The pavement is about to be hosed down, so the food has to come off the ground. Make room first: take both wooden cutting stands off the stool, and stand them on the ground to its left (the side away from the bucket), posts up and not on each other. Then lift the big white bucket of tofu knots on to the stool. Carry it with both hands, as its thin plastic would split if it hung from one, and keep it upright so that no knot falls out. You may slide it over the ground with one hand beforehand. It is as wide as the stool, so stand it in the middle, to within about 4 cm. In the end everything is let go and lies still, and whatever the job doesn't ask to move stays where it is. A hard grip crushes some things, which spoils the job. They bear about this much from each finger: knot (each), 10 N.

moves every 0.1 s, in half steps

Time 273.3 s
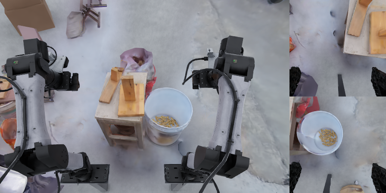C555 R563638360503587550600498498094 L422642361501590543600498503094

L523504509
L545508518502500500500
L568514529504498501500
L571516535506494501500
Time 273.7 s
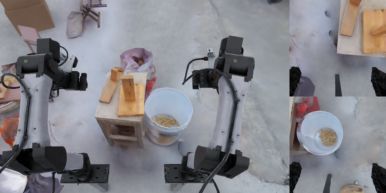C555 R563638360503587550600498498094 L432644363504590543600496498094

L561512536508490503500
L558508541510486503500
L558512543510484503500
L558514543510486503500
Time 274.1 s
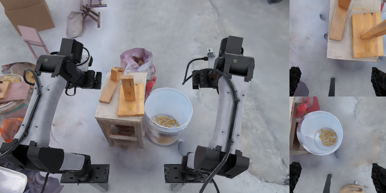C555 R563638360503587550600498498094 L445646368504589545600497497094

L560516544510486503500
L563512546510486503500
L561510546510486503500
L563510546512486502500
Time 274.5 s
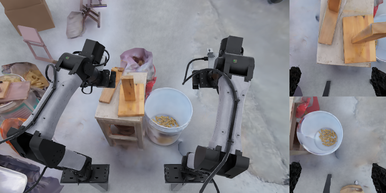C555 R563638360503587550600498498094 L457650372503589545600498498094

L565502548514486502500
L563494548516486502500
L563490550516486502500
L557482549518488500500
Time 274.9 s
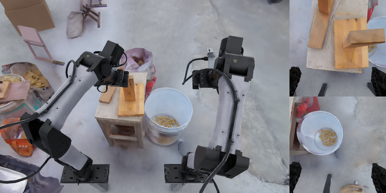C555 R563638360503587550600498498094 L467654376501589546600500499094

L550480544518488500500
L541480539516490500500
L529480533514490500500
L522480529512492500500
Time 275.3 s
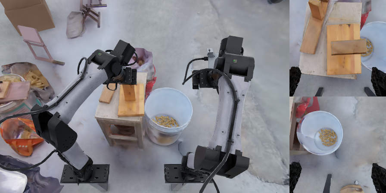C555 R563638360503587550600498498094 L476654380500588548600500500094

L520480526512492500500
L519480524512492500500
L519482522510494501500
L517484522510494501500
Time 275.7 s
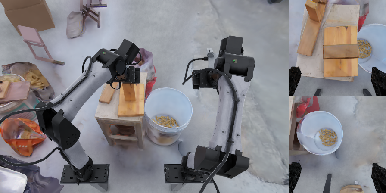C555 R563638360503587550600498498094 L479654382500587549600499501094

L517484522510494501500
L517484520510494501500
L515482518510494501500
L508482517510494501500
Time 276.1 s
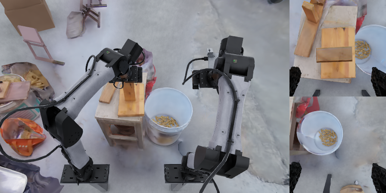C555 R563638360503587550600498498094 L481654383500587550600499502094

L502482516510496501500
L500482514510496501500
L500482514510496501500
L500484514508496501500
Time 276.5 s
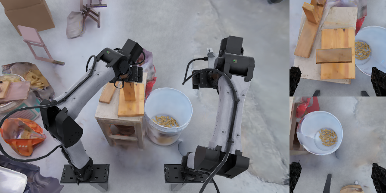C555 R563638360503587550600498498094 L481654383499586551600499502094

L502484512508496501500
L501488510506498501500
L501496504
hold
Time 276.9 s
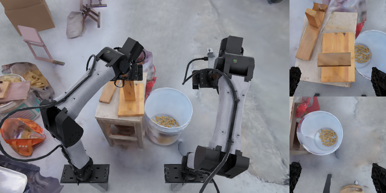C555 R563638360503587550600498498094 L481652385498585553600500504094

hold
hold
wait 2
L501520504
L499540510
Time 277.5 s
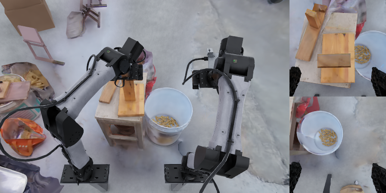C555 R563638360503587550600498498094 L482653386499584554600499504094

L496564517
L492576515
L492566515
L490552517
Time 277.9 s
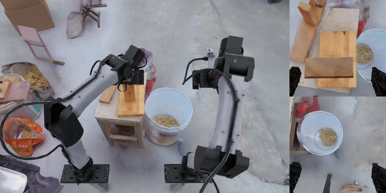C555 R563638360503587550600498498094 L482663387498585553600500504094

L490542515
L489536511
L491534509
L489534506
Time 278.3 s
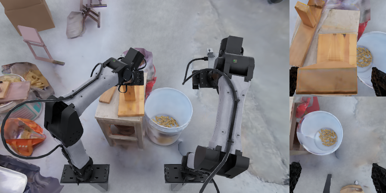C555 R563638360503587550600498498094 L482666389498584555600499505094

L488536504
L488534500494504503500
L488536500494504503500
L490536499492504503500
